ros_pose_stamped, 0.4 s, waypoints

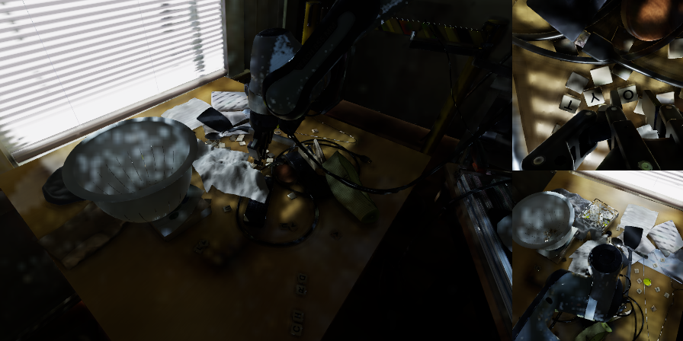R 621 -145 24, 6 0 -100, 18 98 1, 28. Camera 479 479 542, 18 -73 -66, -97 -25 1
pose: {position: {x: 0.6212, y: -0.1450, z: 0.0240}, orientation: {x: 0.093, y: 0.995, z: 0.001, w: 0.029}}
gripper: {position: 0.0278}

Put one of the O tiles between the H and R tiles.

pose: {position: {x: 0.6186, y: -0.1467, z: 0.0224}, orientation: {x: 0.001, y: 1.000, z: 0.004, w: -0.003}}
gripper: {position: 0.0280}
